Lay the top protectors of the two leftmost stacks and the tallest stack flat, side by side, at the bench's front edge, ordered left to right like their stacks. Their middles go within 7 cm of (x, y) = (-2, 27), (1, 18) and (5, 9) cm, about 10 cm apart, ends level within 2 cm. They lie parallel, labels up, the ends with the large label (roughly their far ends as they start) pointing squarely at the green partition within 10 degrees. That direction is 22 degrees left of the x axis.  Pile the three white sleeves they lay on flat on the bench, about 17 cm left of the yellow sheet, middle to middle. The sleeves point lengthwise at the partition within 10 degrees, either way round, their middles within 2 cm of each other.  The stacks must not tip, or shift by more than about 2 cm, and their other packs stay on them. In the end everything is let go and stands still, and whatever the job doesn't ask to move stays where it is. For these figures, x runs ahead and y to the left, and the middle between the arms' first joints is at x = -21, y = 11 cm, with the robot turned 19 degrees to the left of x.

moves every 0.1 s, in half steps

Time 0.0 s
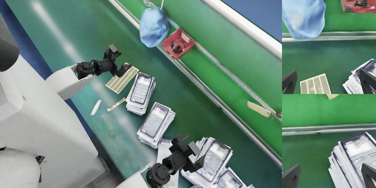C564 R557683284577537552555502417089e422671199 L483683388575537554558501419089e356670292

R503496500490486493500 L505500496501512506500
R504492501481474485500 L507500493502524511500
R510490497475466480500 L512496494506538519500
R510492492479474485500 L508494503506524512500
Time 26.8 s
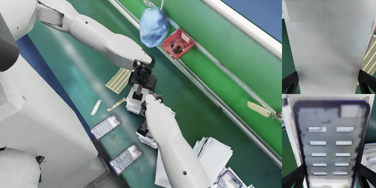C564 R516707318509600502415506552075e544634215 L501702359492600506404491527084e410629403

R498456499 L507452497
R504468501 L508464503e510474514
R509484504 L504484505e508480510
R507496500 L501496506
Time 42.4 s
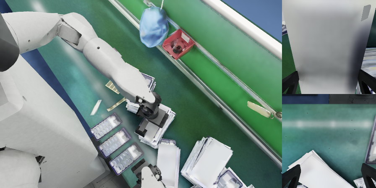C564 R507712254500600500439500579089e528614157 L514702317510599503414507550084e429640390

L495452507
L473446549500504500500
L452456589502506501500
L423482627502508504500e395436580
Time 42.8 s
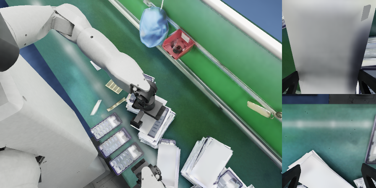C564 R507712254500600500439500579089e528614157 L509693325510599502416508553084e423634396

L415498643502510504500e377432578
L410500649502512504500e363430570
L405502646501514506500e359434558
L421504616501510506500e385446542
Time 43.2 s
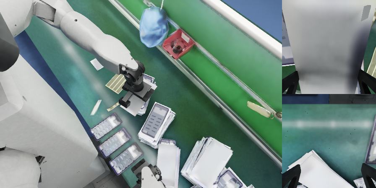C564 R507712254500600500439500579089e528614157 L497693345508600502419506559084e405625406

L421502620501510506500e383444535
L441500591500506503500e413458522
L440500592500506503500e412458517
L457502565500506503500
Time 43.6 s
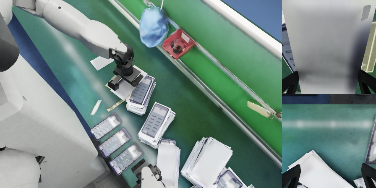C564 R507712254500600500439500579089e528614157 L486693364506600502423504563084e388616411

L447504575500506503500
L460506553
L445508581502506504500
L429520609501510506500
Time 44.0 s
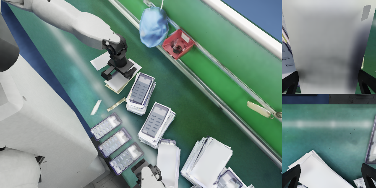C564 R507712254500600500439500579089e528614157 L478693375506600499427505569084e377610412

L417530630501510506500
L410550639504508508500
L414560626503510507500
L416570617501510508500e447490485
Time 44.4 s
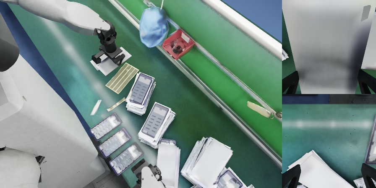C564 R507712254500600500439500579089e528614157 L465700399504600501432502573084e363603411

L418572611500510507500e459498486
L417584608500510507500
L411590609501510508500
L434586576500506507500
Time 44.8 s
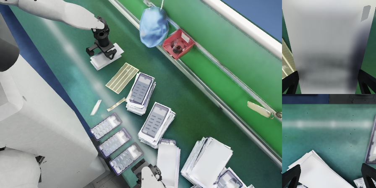C564 R507712254500600500439500579089e528614157 L450716422502600501439500579084e358604409

L458582546
L481566516
L498554489
L502536487
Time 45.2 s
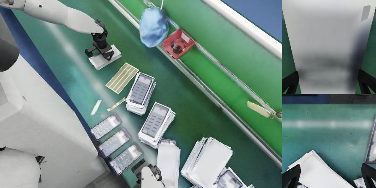C564 R507712254500600500439500579089e528614157 L447726426500600501439500579084e360607409

L499526494
L496516499
L494512498
L494508498
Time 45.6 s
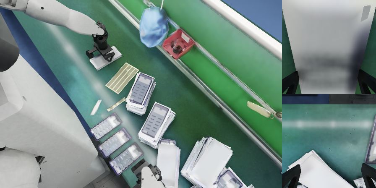C564 R507712254500600500439500579089e528614157 L447728426500600501439500579084e361608409

L494508498
L495508497
L495508497
L497506498
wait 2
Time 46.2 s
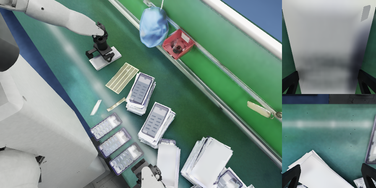C564 R507712254500600500439500579089e528614157 L446729426500600501439499579084e361609409

hold
L500500500500500500514
L500500500500500500507
L500500500500500500505
hold
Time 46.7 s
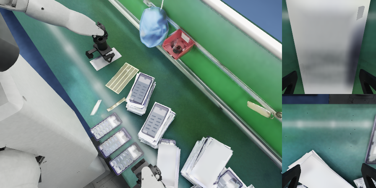C564 R507712254500600500439500579089e528614157 L446729426500600501439499579089e361609409

hold
hold
L502476497
L503450495
L529422462
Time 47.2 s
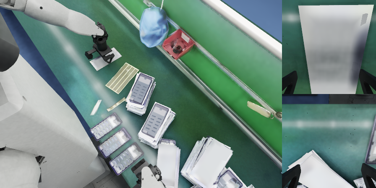C564 R507712254500600500439500579089e528614157 L446725422498600500439499580089e361607409

L550400450502496497500
L578404420499496492500
L585418403497498493500
L587428397496498495500
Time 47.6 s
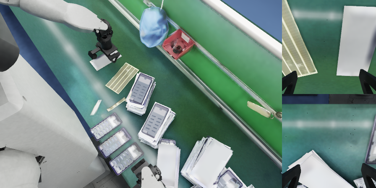C564 R507712254500600500439500579089e528614157 L458708408500600500436500577089e362605410

L592428393497500493500
L593430395497498493500
L593434395497498493500
L594446390497498493500
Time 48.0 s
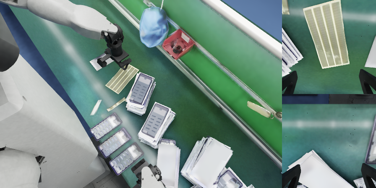C564 R507712254500600500439500579089e528614157 L475697389503600499434503575089e373609412

L596456384497500493500
L598466381497500493500
L596474384497500493500e599564481
L565482421e566548483
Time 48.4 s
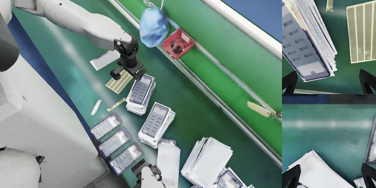C564 R507712254500600500439500579089e528614157 L493690368507600498433506574089e390618410

L556490420495500497500
L527502448
L551494431498498499500
L576486402498496499500
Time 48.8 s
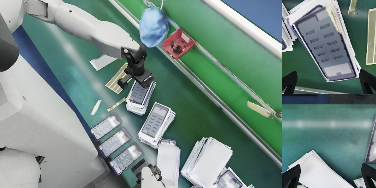C564 R507712254500600500439500579089e528614157 L500689359508600498432507573089e399624408

L596482377497496498500e624552452
L606476362496498495500e636550442
L609476359496498495500e641542435
L613474357496498495500e648532428
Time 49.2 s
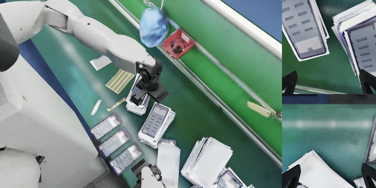C564 R507712254500600500439500579089e528614157 L516687337509599496430509571089e420632399

L622472351497496493500e655524418
L625472343497496493500e660516407
L629470334499496494500e666508396
L635468328499496494500e668500386
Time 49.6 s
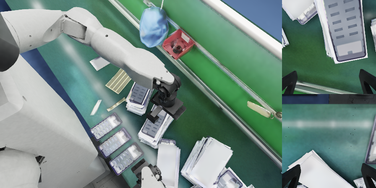C564 R507712254500600500439500579089e528614157 L532685318512599495428512569089e440635388

L640466322497496493500e669492374
L644466315497494493500e669484360
L648466306497494493500e667478346
L653464299497494493500e665470330
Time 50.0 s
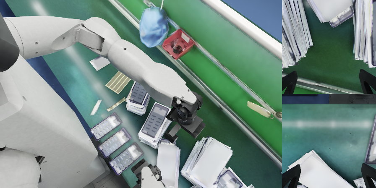C564 R507712254500600500439500579089e528614157 L547682300514599495427514567089e458635374

L657464290497494493500e661462315
L650478300497496493500e645462314
L643494310499496494500e629464312
L615514343e600472340
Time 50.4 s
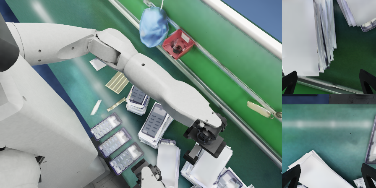C564 R507712254500600500439500579089e528614157 L561681285516599494426516565089e471632359

L590532375e573482368
L563534410e549490402
L536532445e526496438
L511518478
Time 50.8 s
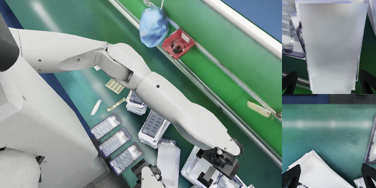C564 R507712254500600500439500579089e528614157 L572687268517598494426517565089e481630341

L502510501
L502510514
L501504508
L499502504
